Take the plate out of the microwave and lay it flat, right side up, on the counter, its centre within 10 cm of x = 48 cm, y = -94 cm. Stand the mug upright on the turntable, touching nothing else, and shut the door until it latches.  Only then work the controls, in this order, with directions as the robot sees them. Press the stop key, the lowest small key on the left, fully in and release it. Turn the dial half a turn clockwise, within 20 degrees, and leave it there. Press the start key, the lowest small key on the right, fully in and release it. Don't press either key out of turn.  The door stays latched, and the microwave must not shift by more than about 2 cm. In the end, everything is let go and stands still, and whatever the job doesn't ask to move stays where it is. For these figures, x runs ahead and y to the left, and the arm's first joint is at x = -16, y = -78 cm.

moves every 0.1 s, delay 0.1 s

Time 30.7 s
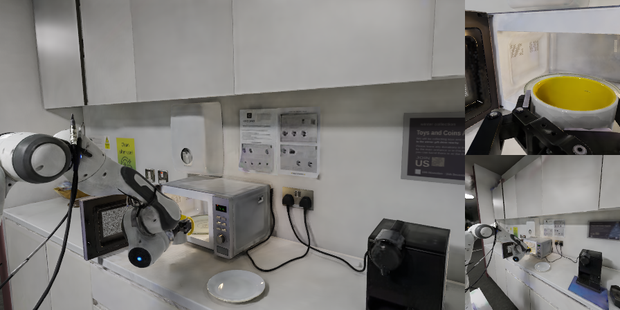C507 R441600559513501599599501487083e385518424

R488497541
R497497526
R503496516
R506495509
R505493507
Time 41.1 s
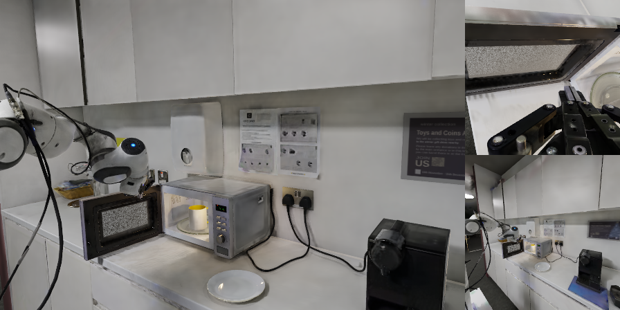C507 R402575559480568571579468553000e367509409

R435463499478490480500
R429462507477491479500
R426469521480494481500
R425475533483497483500
R429488544487499487500
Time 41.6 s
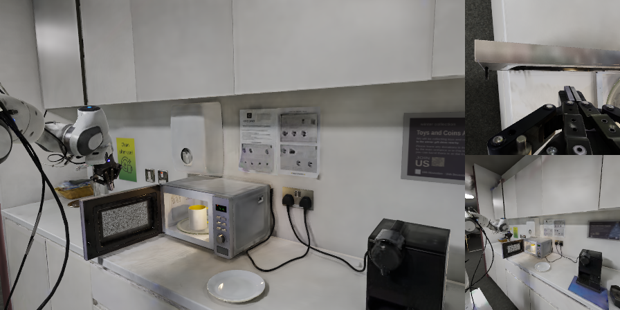C507 R378567554496589545563467571000e361508406

R433500552489500490500
R451523549492500496500
R466542543495499500500
R485555531497499503500
R496559520499498503500
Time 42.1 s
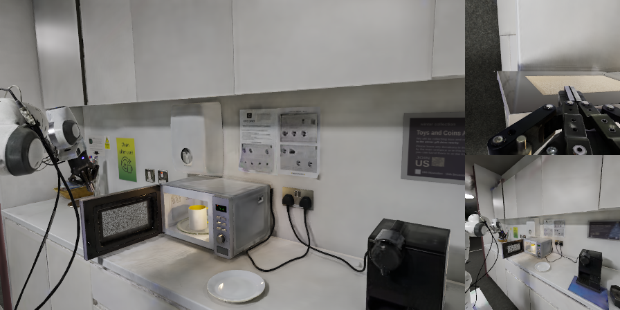C507 R356570562514594530557467576000e365513422

R509539505502497503500
R518521490504496502500
R529503477506494502500
R535492466507491502500
R543488458509487501500
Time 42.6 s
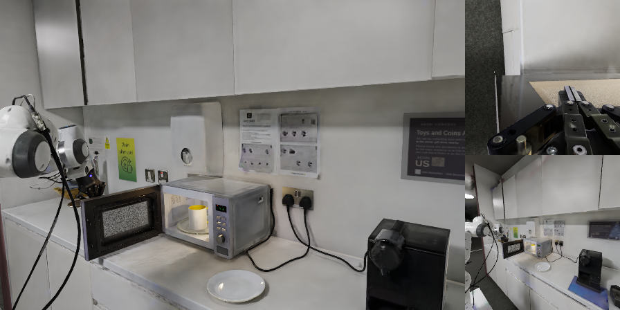C507 R362588561511595528557470577000e367514423

R548488454511485500500
R553490455512484500500
R556491457512484500500
R559491464512484500500
R561490471513484501500
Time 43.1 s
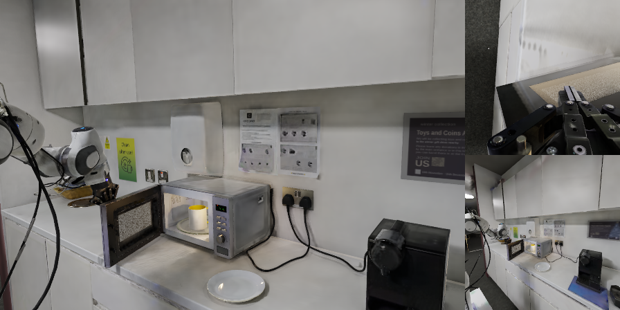C507 R382588546504593537546465582000e361508405

R562490480515485500500
R564490487516486499500
R565490494519488497500
R566490500521489496500
R566490506523491493500
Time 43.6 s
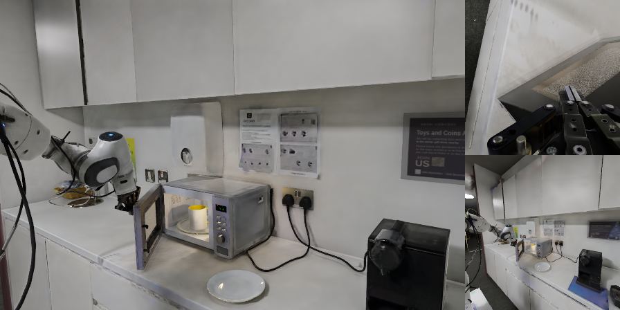C507 R407587536497586551535453581000e361507398

R565491511524492492500
R562493517524493490500
R560494522523495489500
R559495526522497488500
R558493531521499487500
